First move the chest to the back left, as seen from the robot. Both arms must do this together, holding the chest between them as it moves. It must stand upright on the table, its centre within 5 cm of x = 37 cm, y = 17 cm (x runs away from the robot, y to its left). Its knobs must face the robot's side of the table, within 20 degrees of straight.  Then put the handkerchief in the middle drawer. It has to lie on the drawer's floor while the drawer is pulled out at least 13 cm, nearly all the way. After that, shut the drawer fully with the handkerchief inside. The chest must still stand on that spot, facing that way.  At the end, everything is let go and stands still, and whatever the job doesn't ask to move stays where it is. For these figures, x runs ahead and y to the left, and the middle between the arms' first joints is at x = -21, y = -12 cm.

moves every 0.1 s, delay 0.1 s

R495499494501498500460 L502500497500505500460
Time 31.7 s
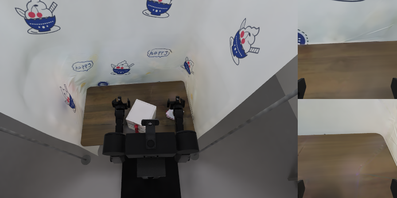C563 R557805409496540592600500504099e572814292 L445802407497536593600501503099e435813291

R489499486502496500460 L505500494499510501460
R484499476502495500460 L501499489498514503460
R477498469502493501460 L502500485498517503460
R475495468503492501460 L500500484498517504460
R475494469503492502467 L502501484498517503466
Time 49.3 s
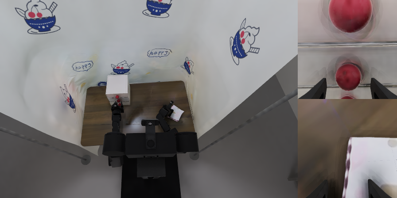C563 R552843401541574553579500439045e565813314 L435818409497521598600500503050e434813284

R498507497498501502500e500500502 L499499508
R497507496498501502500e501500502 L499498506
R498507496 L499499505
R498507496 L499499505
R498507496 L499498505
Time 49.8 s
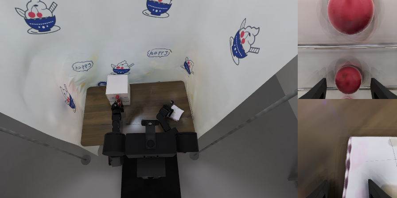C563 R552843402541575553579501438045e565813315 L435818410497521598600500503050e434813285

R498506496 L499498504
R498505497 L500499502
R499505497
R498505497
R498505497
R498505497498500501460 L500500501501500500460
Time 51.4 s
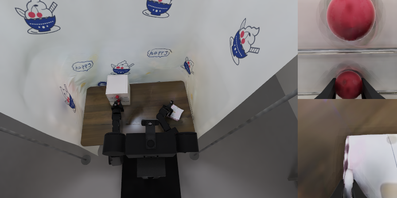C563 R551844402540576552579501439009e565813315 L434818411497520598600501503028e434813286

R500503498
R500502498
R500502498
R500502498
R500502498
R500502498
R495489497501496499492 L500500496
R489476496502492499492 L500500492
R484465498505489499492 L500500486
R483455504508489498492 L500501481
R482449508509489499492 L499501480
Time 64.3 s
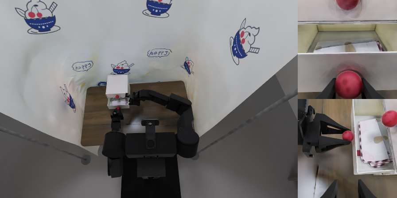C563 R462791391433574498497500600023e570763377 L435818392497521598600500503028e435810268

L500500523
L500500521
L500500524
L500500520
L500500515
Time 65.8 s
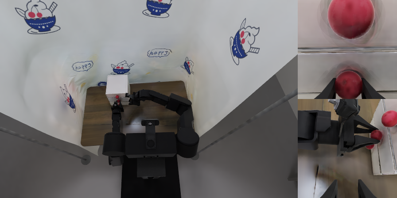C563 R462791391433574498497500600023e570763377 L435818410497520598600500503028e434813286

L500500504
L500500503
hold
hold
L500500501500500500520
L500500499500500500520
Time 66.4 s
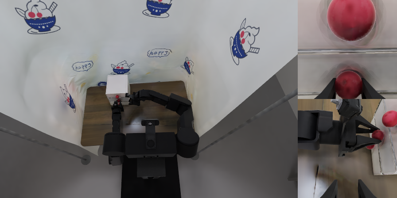C563 R462791391433574498497500600023e570763377 L434818411497520598600500503028e434813287

L500499493500500500518
L501494487
L501488477
L501485472
L501482475
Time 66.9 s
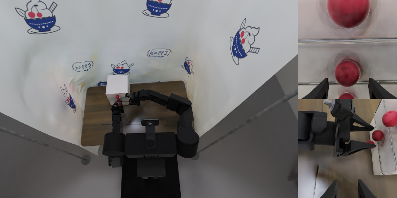C563 R462791391433574498497500600023e570763377 L435819407497523597600501503046e434812283

L500483482
L498479478
L498476472
L499480479
L499486491
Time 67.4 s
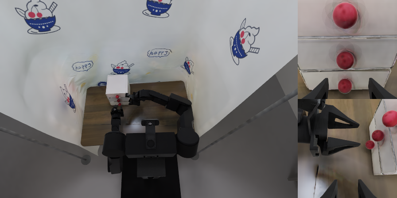C563 R462791391433574498497500600023e570763377 L436813397497523597600500503046e434811273

L499491497
L499492498
L499492498
L499492498
L500494498
L500497498
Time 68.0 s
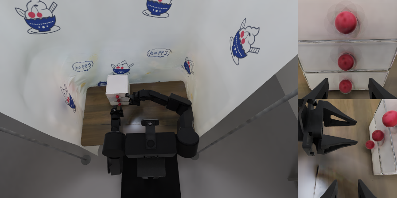C563 R462791391433574498497500600023e570763377 L436810396497521598600501503046e434810272

L500500498
hold
hold
hold
hold
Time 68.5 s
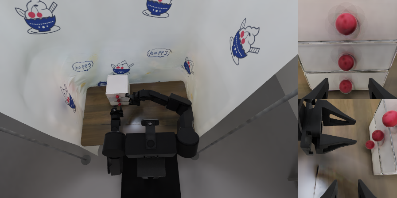C563 R462791391433574498497500600023e570763377 L436810395497521598600501503046e434810271

hold
hold
hold
hold
hold
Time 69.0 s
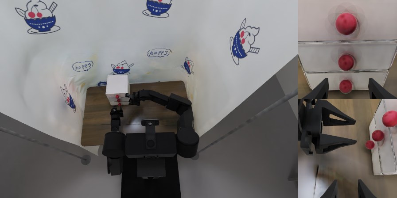C563 R462791391433574498497500600023e570763377 L436810395497521598600501503046e434810271

hold
hold
hold
hold
hold
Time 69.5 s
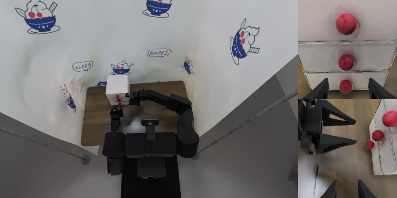C563 R462791391433574498497500600023e570763377 L436810395497521598600501503046e434810271

done
